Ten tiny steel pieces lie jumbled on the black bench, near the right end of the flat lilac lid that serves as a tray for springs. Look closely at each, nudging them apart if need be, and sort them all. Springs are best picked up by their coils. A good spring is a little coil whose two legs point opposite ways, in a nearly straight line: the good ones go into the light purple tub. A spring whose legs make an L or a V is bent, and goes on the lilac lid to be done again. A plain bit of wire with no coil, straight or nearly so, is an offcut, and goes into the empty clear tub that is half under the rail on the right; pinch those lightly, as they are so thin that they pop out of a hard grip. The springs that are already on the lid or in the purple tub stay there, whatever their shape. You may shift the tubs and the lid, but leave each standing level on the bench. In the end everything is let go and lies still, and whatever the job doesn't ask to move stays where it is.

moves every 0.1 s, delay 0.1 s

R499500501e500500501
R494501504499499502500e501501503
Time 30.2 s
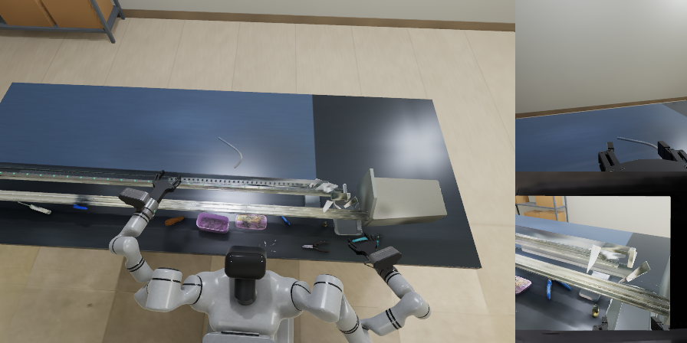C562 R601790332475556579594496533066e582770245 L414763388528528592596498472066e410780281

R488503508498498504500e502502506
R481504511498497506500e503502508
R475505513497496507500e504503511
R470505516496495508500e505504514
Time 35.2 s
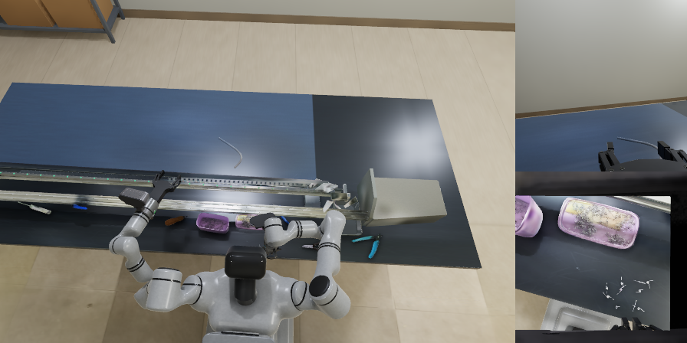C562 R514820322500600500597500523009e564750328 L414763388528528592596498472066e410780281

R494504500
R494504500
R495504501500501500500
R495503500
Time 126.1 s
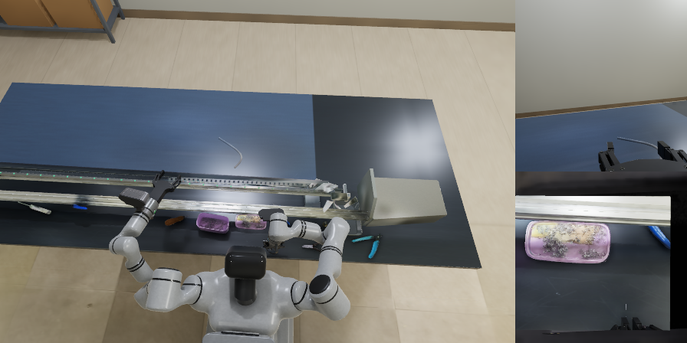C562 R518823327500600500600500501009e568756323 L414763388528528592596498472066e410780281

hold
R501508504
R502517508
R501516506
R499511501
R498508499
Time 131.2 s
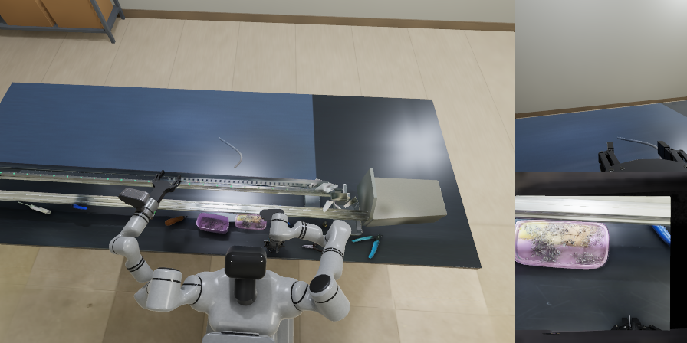C562 R519830330500600500600500501006e570758321 L414763388528528592596498472066e410780281

R502502500
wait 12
R501500500
R501499500
R501498500
R501495500
R501492501
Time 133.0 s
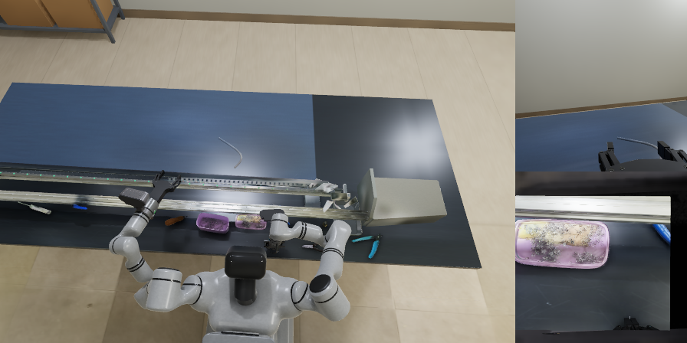C562 R519830329499600500600501501001e571758320 L414763388528528592596498472066e410780281

R504487501501500507500
R506483501501500514500
R512484501501502516500
R511484500501502517500
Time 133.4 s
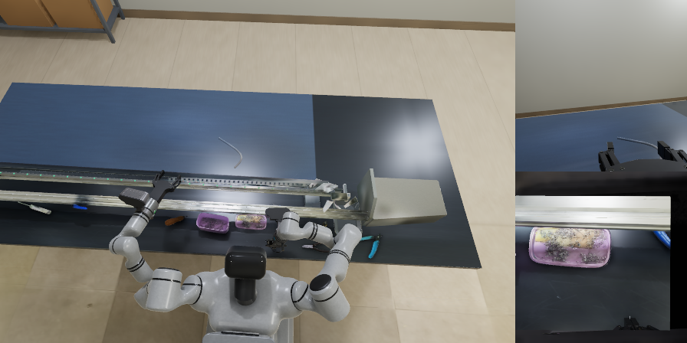C562 R519824330485599501599514502001e579757316 L414763388528528592596498472066e410780281

R509491499500502509500
R506498499
hold
hold
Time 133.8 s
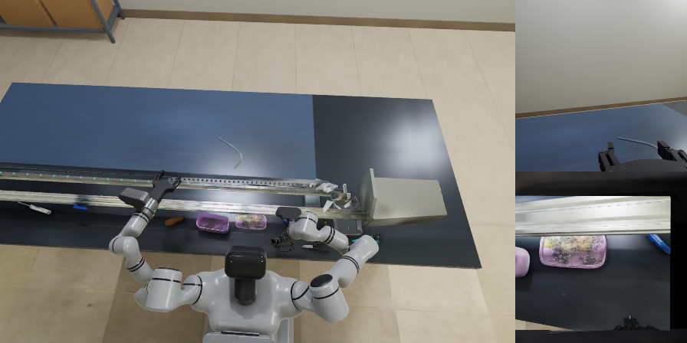C562 R522821329474597501597526500001e589757308 L414763388528528592596498472066e410780281

hold
R506500503e505498497
R521501510502502499500e514493490
R542503518505505497500e527486480
R564503522507506494500e535478470
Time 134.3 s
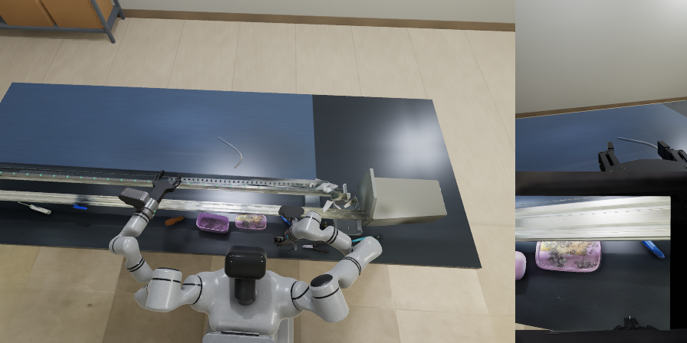C562 R527821332475597504597525500001e593754305 L414763388528528592596498472066e410780281

R582500521508506490500e538470463
R595497516508506487500e537463457
R600492508508505485500e532457454
R600488500506503483500e525453455
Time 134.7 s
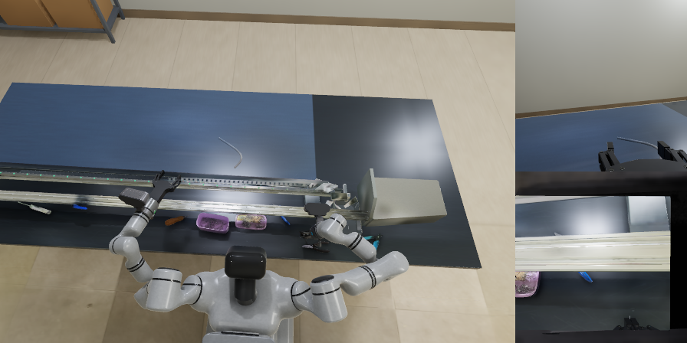C562 R559821340489598517599512497001e606742291 L414763388528528592596498472066e410780281

R592484494504500483500e517453461
R578482491503499484500e510458467
R560484490501499487500e505466476
R536489493500499492500e502478486
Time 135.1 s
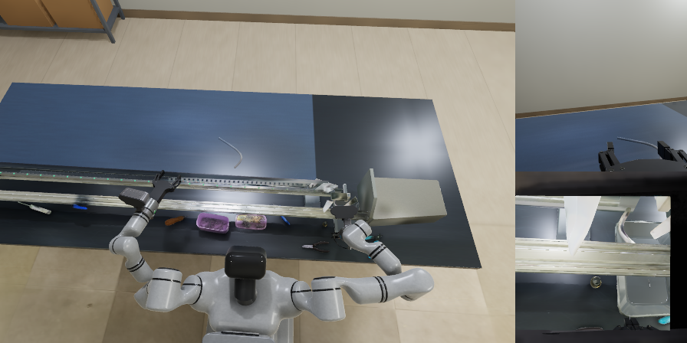C562 R593815339510597523599490498002e613726277 L414763388528528592596498472066e410780281

R515495497500500497500e500490494
R503499499
hold
hold
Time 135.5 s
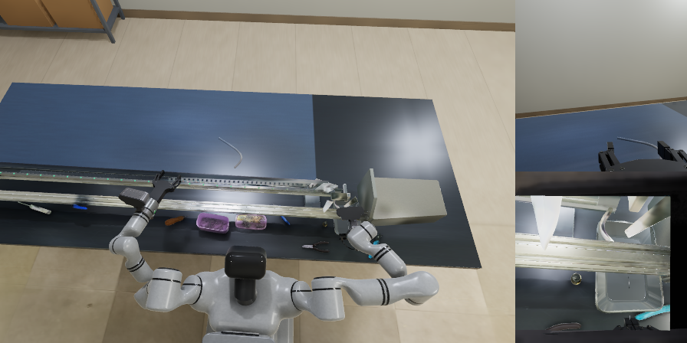C562 R599813338515596523599485498002e614722274 L414763388528528592596498472066e410780281

hold
R505501510505499502500
R509502520510499504500
R511506520510500505500
R508510517509500506500
R505514516510500506500
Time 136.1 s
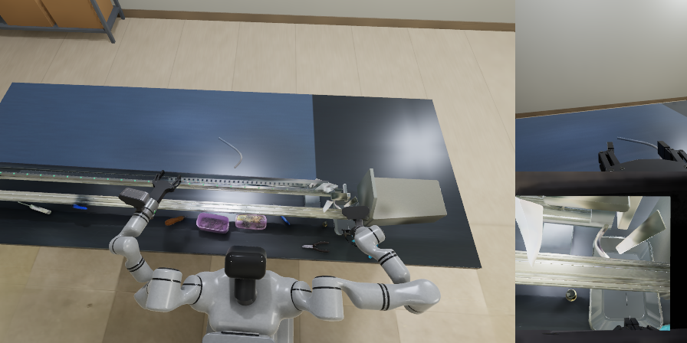C562 R602814345509593535600490500002e614724268 L414763388528528592596498472066e410780281

R502517513510500506500
R501522512507500504500
R500525511504501503500
R498518509502500502500
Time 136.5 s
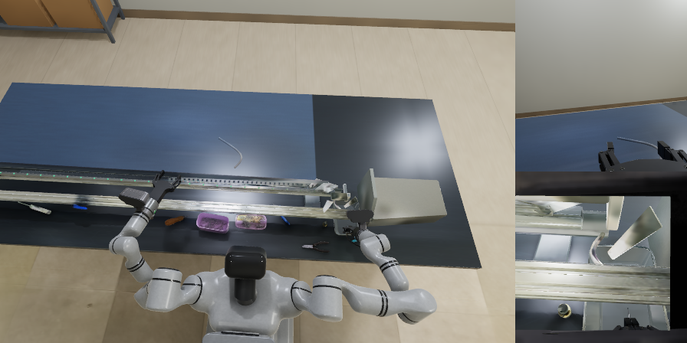C562 R604821351504589545600496499002e612731263 L414763388528528592596498472066e410780281

R497509508
R498504505
R498503503
R499502502501500500508
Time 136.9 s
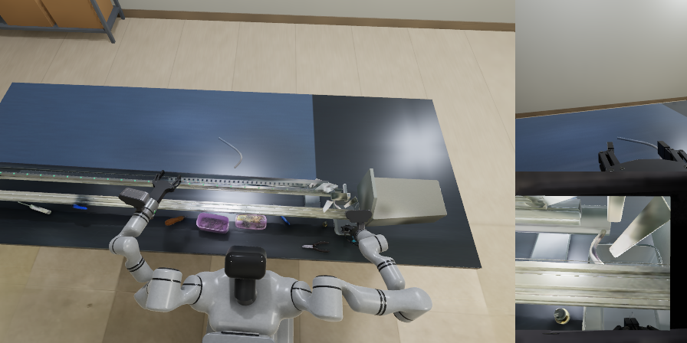C562 R603825353502588547600498499002e612735264 L414763388528528592596498472066e410780281

R499500501501500500508
R499485492500500500506
R499471484
R502466479
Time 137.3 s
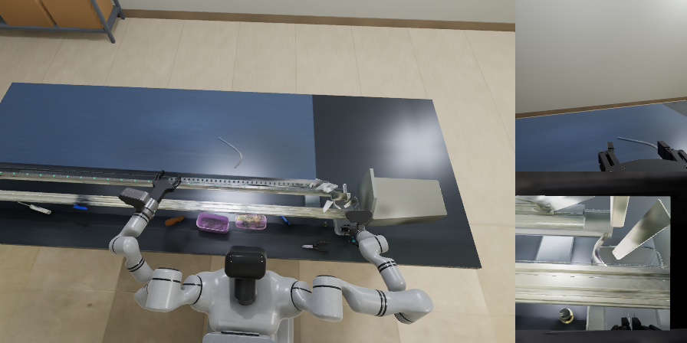C562 R602821352502588548600498499008e612733262 L414763388528528592596498472066e410780281

R503469476
R503469476499501500540
R502469475499500500540
R502483483499500499540
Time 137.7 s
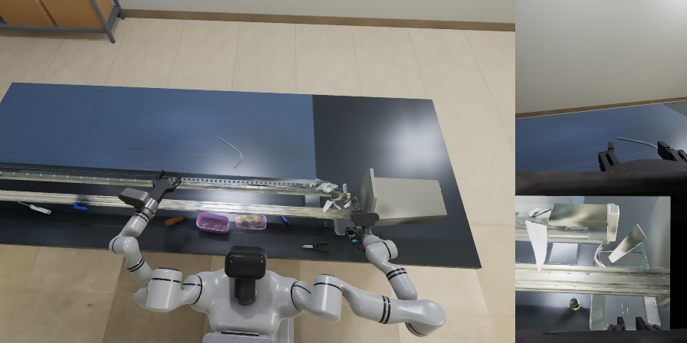C562 R602807344501588548600499500030e611720255 L414763388528528592596498472066e410780281

R502497492499501499525
R501501498499500500513
hold
hold
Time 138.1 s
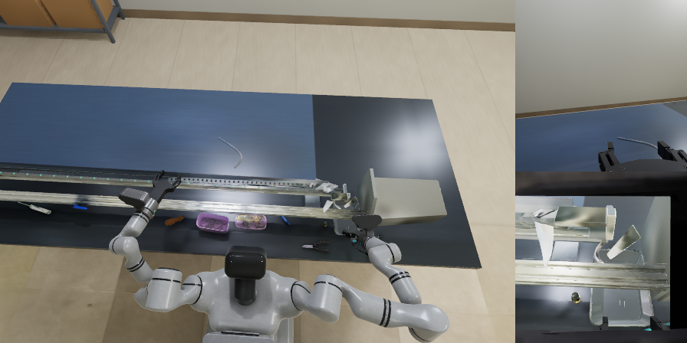C562 R602804341502588547600498499064e610714252 L414763388528528592596498472066e410780281

hold
hold
hold
hold
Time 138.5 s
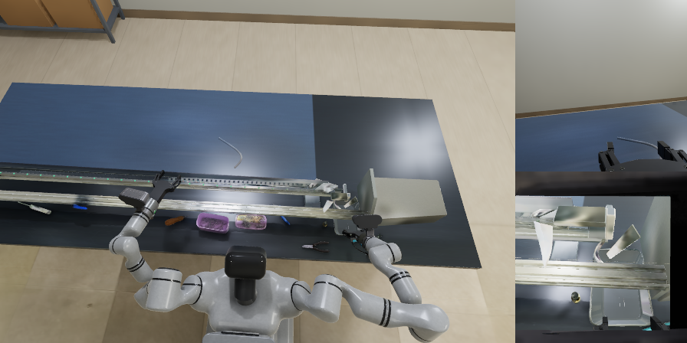C562 R603804341502588547600498499065e610714252 L414763388528528592596498472066e410780281

hold
hold
hold
hold
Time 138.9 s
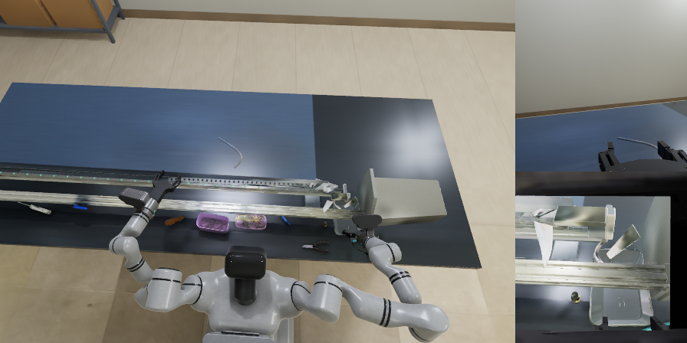C562 R603804341502588547600498499065e610714252 L414763388528528592596498472066e410780281

hold
hold
hold
hold
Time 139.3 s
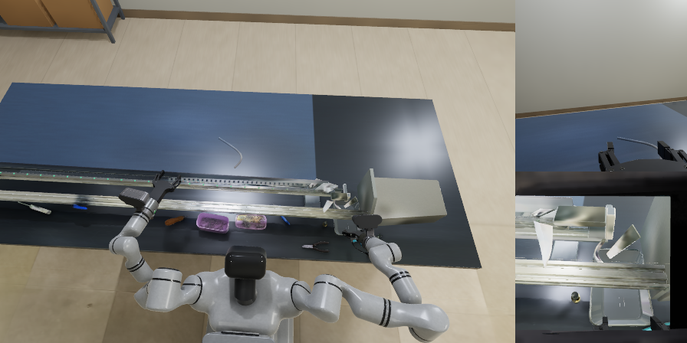C562 R603804341502588547600498499065e610714252 L414763388528528592596498472066e410780281

done
